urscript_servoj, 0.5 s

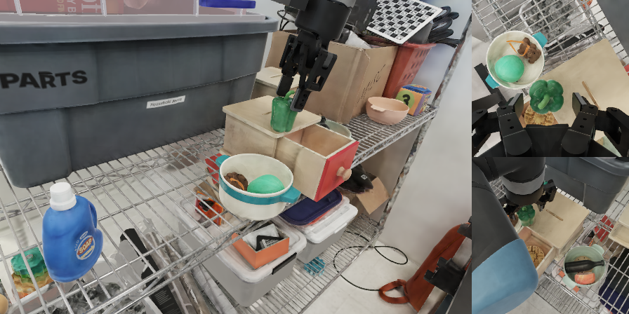R joints -200 -60 92 -124 -78 -82, 677 -50 173, 10 18 -98, 88 -47 0, 62. Camera 360 371 346, 62 -60 -51, -65 -75 9
servoj([-3.4921, -1.0422, 1.6045, -2.1661, -1.3611, -1.4298])
rq_move(69)

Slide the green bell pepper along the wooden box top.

servoj([-3.4911, -1.0357, 1.6159, -2.1834, -1.3643, -1.4274])
rq_move(199)
